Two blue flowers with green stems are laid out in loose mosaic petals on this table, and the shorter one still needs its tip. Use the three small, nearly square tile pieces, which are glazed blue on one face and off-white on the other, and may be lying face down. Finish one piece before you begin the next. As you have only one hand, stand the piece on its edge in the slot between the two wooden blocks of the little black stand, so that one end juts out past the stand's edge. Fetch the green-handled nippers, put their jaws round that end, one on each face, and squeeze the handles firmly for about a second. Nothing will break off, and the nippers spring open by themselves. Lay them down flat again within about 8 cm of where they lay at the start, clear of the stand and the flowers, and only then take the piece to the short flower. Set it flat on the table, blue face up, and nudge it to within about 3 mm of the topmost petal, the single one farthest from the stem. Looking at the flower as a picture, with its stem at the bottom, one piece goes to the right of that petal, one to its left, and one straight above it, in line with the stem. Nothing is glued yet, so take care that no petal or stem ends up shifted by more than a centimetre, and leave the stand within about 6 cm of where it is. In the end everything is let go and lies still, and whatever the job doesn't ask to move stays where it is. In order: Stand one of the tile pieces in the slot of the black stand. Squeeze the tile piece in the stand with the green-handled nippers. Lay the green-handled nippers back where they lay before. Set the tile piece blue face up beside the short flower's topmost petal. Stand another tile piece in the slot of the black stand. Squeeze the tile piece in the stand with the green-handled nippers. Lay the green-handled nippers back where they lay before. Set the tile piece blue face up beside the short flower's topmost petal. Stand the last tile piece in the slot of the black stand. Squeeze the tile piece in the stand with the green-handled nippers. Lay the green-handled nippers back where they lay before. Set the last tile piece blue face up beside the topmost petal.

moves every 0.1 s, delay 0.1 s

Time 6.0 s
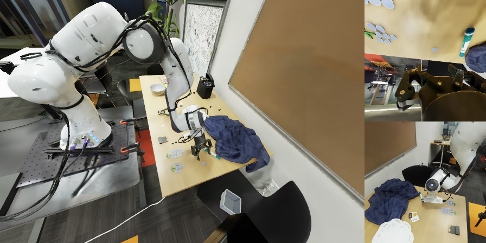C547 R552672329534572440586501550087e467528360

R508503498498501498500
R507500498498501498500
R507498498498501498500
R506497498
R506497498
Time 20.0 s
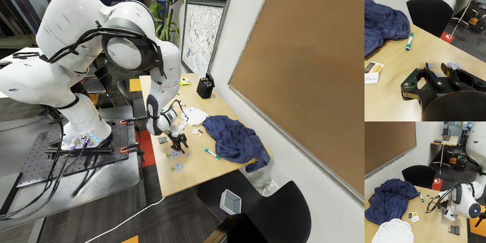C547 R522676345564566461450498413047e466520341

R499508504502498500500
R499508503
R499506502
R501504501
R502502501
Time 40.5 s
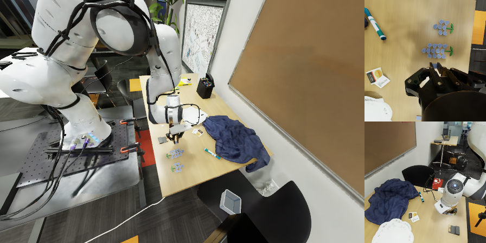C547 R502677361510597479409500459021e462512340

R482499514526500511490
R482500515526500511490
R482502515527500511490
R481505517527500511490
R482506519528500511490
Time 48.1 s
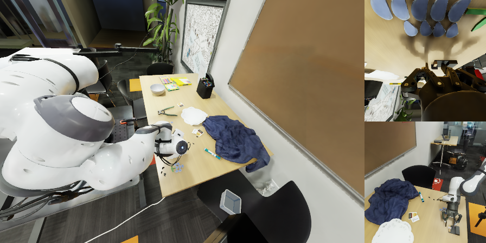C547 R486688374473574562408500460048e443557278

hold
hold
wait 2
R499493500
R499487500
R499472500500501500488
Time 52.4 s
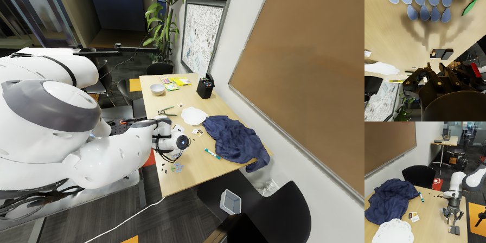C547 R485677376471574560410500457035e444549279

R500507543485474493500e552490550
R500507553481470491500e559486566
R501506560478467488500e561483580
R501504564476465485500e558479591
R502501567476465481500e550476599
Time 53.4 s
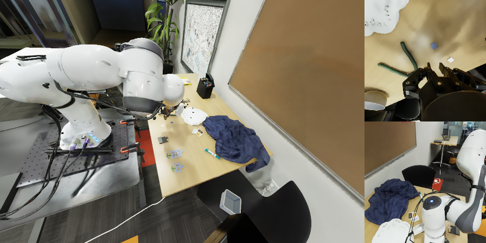C547 R477680431481598506471501404035e472543334

R502486546493485480500e496482558
R506489528495491485500e495485537
R511491510496497490500e496488518
R514494497497500493500
R515495491498502495500
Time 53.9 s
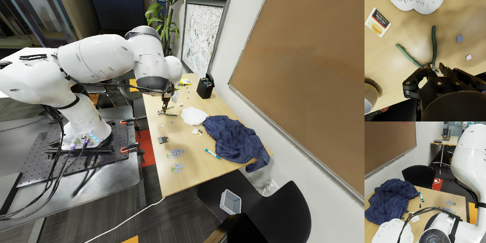C547 R474678446495600501487501401035e472540353

R513496490498502495500
R511496491498502496500
R510496491498503496500
R508495493498503497500
R505496494498502498500
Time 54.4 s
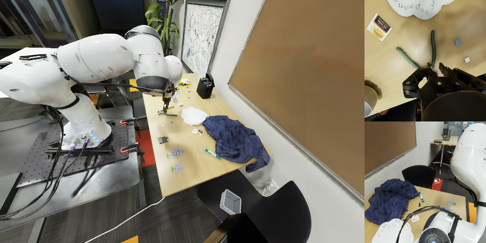C547 R477677445498600500486500401035e472540352

R501497496
R498498498
R496499499
R496499500
R498500500
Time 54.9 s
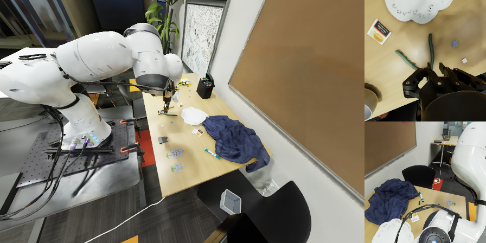C547 R478677444499600499485499401035e472538352

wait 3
R500505501
R500511502
R501516502
R500521503
R500524506
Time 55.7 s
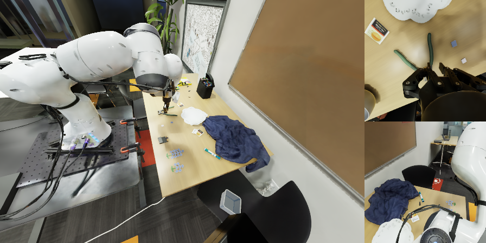C547 R477678442500600498485498401035e472539353

R501526509
R501522511
R501522512503501501500
R501520511503501501500
R501520511503501501500
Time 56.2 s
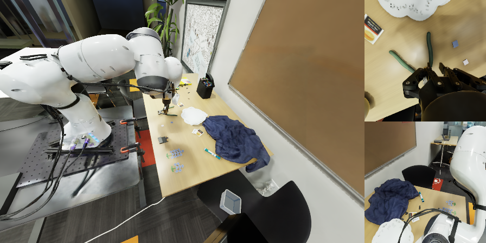C547 R477683442501600497485497401035e472542354

R501520511503501501500
R501521511503501501500
R500521511503501501500
R500518511503501501500
R500515511504501501500
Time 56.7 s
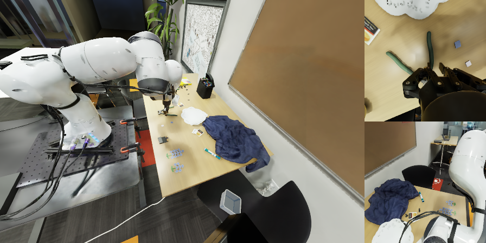C547 R477686442501600496485496401035e472544355

R500513511504501502500
R501511511503501502500
R500511510503501502500
R500510510503500502500
R499510509503500501500
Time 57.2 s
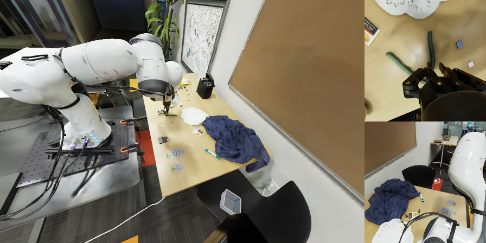C547 R478687443501600498484498401035e472546356

R499508506
R500504503
hold
hold
hold
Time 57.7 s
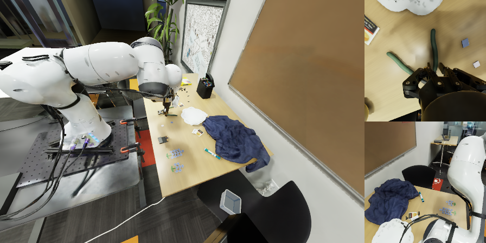C547 R477689444500600499484499401035e472548356

R501500501500499500464
R501500501500499500464
R501500500500499500467
R500500496499499500476
R499498495499499500484
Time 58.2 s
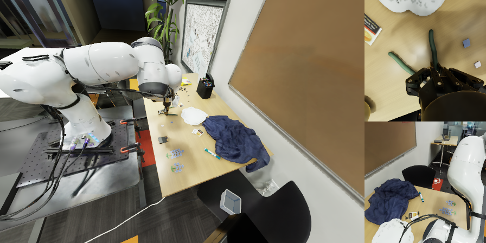C547 R478689445500600500484500401016e472548356

R499498495499499500484
R499498495499499500484
R499498495
R499498495
R499498495
R499498495
R499491495
R499484495
R499476495
R500469495
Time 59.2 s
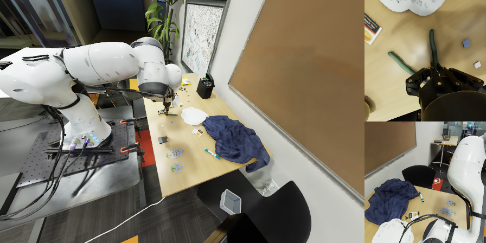C547 R477689445500600500484500401015e472547355

R505465486499498500490
R509463476
R514469463
R517474455499498501490
R515479455
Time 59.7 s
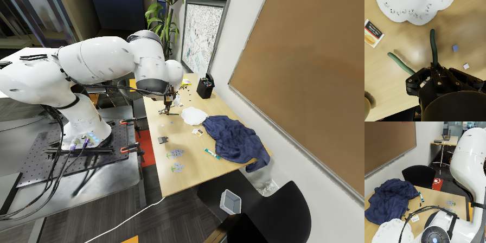C547 R482682437501600499487500401015e472542349

R515482456500498501490
R515485458
R516486458501497500490
R511486471
R512486471
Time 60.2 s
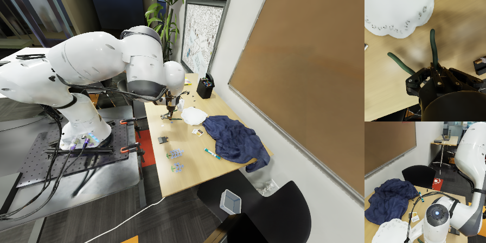C547 R489681420499600498489498401015e472538337

R513486469501498500490
R517486464501497500490
R513487472
R513487470
R513487468502498500490
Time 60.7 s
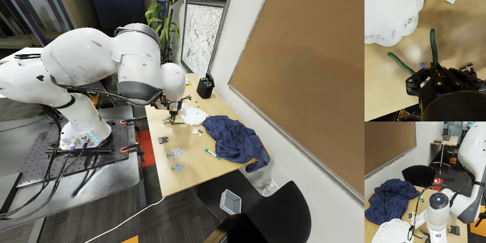C547 R495681408499600498491498400015e471535329

R516487463
R512487472
R513486470502499500490
R514486469502498500490
R516487464
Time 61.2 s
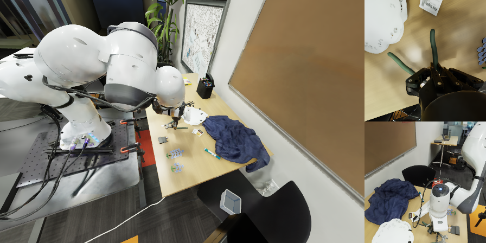C547 R501681395500600498494498400015e469534321

R512487473
R512488472501499500490
R512488474501498500490
R512489475
R511489480
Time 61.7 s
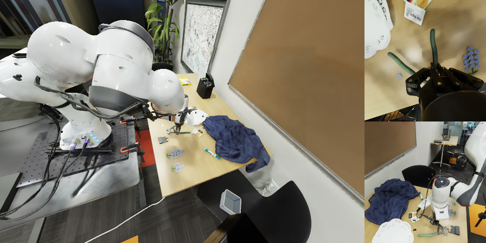C547 R507681383500600498496498400015e466533315

R510491483
R509493487
R509494490502499500490
R510494492
R510494495
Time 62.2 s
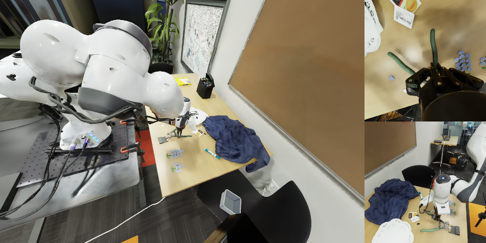C547 R509682375499600498498498400015e465532311

R508496498
R506499502
R505501504
R505503505
R506502507
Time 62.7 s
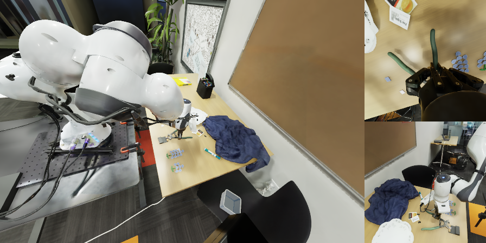C547 R509683373499600497498497400015e465533311

R506500508
R507499508
R507498508
R507498508
R507498508
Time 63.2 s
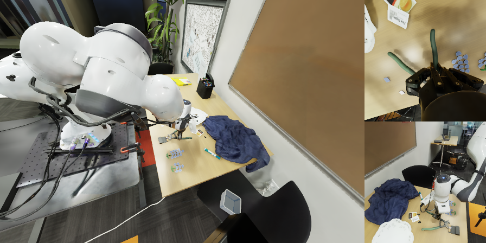C547 R510683374499600498498498400015e465533311

R506498507
R503499505
R501499503
hold
hold
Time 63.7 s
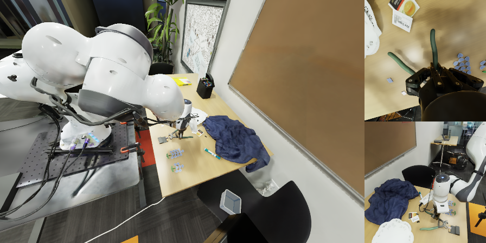C547 R511683375500600499498499400015e465534311

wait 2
R499502500
R498504500500501500490
R498507499
R498509499500502500490
R498510498
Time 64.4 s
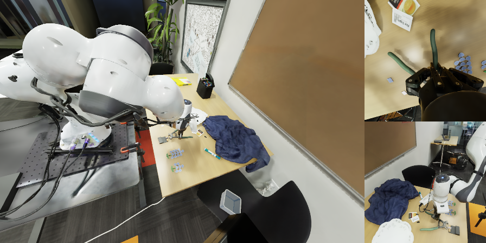C547 R510684376499600500497500400015e465534311

R498511498
R499511498
R499511498
R501508498
R501505499
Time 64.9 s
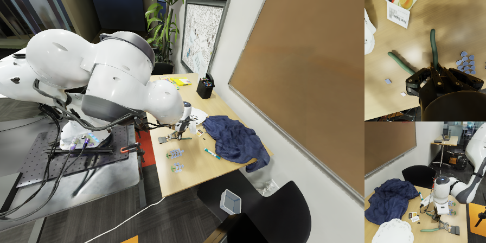C547 R509687375498600500496500400015e466537311

R502503499
R502502498
R502501498
R502501498
R502501498
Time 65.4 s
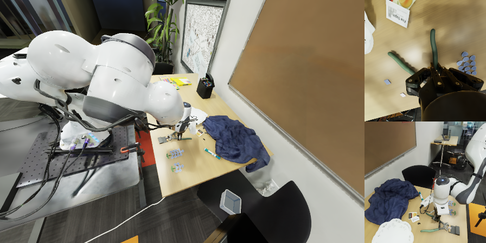C547 R509688375498600500496500400015e466537311

hold
hold
hold
hold
R500499500500501500521
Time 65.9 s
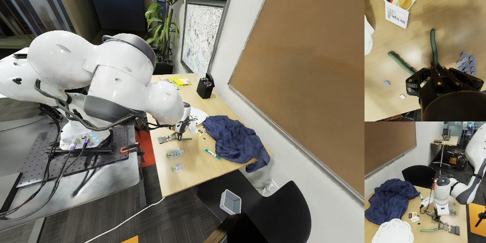C547 R510688375500600500496500400015e466537312

R500499500500501500521
R500499500500500500521
R499500499499500500512
R499500498
R498500498
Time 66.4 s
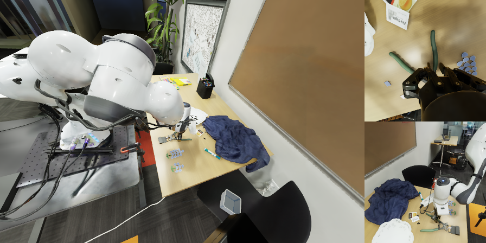C547 R510688375500600500495500400035e466537312

R499500498
R499500498
R498500498
R498500498
R498500498
R499500498
R499493498
R499486498
R498480499500496500500
R495476501500493501500
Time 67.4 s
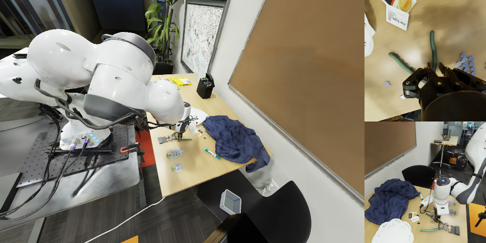C547 R511686375501600499496499400035e466536312

R486481505500485502500
R478487508501479502500
R471494510501475503540
R469498512501472502540
R472501512501473502540
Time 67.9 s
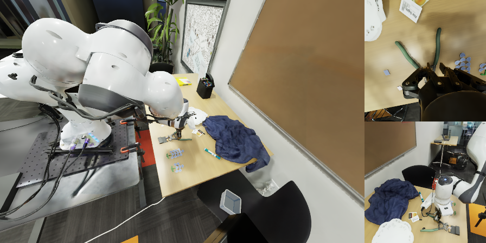C547 R505683377501600498518498402047e465532313

R477503512501476501540
R484502509501482501532
R491505506501488501524
R496508504501493501515
R498509502502496501506
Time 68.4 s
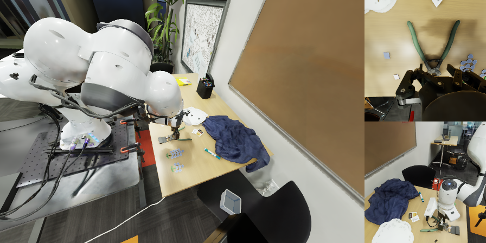C547 R499684380501600498536498407088e466532314

R500510503502497501500
R502512505502497501500
R503512506503497501500
R505513508503498501500
R506514509503498501500
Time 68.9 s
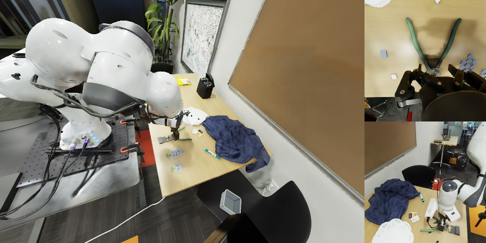C547 R499686379501600497537497407087e466533315

R505513509503498501500
R504511508503498501500
R503509507503498501500
R502508507503498501500
R502507506503498501500
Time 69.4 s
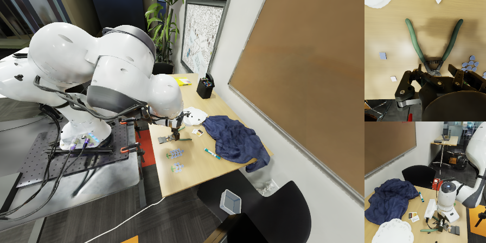C547 R500687380501600497537497407087e467534315

R502507506503498501500
R502507506503498501500
R501505505
R501503504
R500500503
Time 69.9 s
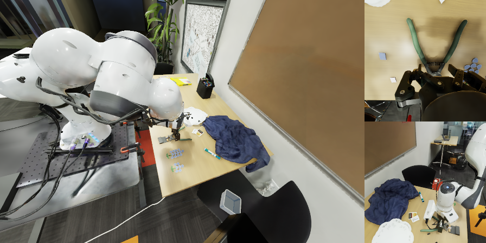C547 R500689381500600499539499408087e467537315

R500498501
R500497500
R499497499
R499497499
R499497500
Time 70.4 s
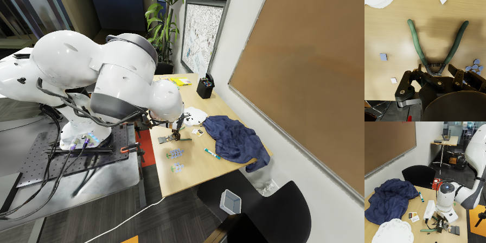C547 R501690381500600500539500408087e467537314

R498498500
R497498500
R497499500
R497499499
R498499499
R499499499
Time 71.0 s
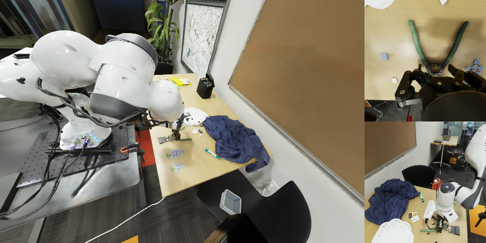C547 R501689382500600500539500408087e467537314

R499499498
R500499498
R500498498
R500498499
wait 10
R500502500
R500502500
R500502500500500500460
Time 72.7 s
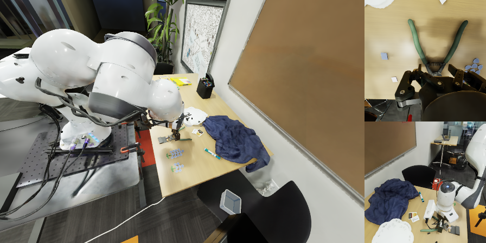C547 R500689381500600500539500408087e467537314

R500502500500500500460
R500502500500500500460
R500502501500500500460
R500504498499500500460
R499506496499500500460
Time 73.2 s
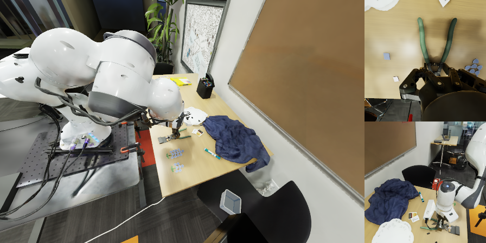C547 R501687381500600499539499408045e467536314

R498507499500500500460
R498508499500500501460
R498508499500501501460
R498508499500501501460
R498508499
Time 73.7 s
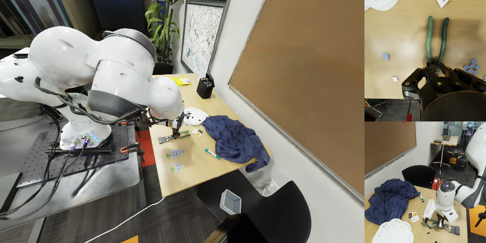C547 R501687381500600499540499408041e467536314

R498508499
R498508499
R498508499
R498508499
R498508499
R498508499
R498508499
R498508499
R498508499
R498508499
R498508499
R498508499
R498508499
R498508499
R498508499
R498508499
R498508499
R498508499
R498508499
R498508499
R498508499
R498508499500501501514
R498509499500501501513
R498509499500501501526
R498509500501500500521
R500507503501500500525
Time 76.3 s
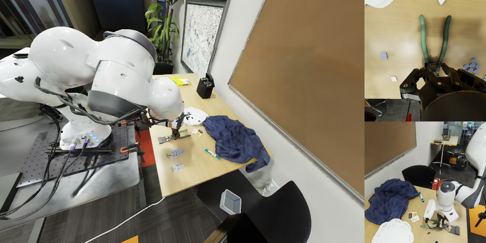C547 R500689380499600498539499408063e467536314

R502505505501500499516
R504495505501500499509
R505487505
R508479504501504499500
R511472501501507499500
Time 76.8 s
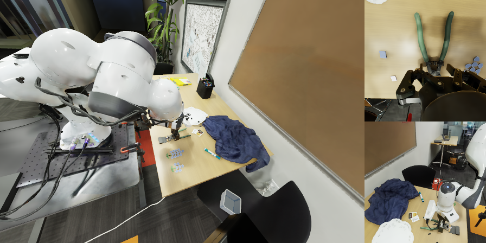C547 R500688381499600499538500408079e467536314

R516474496501511499500
R518478492500514499500
R517484490500514499500
R515489491500513499500
R512492494500509499500
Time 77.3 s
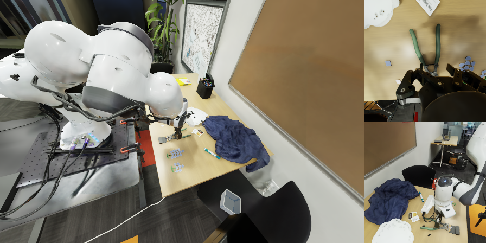C547 R505683380499600500525500403079e466533313

R510495496500507499460
R510497498500506500460
R510500498500506500460
R511502498500507500469
R511504498500507500478
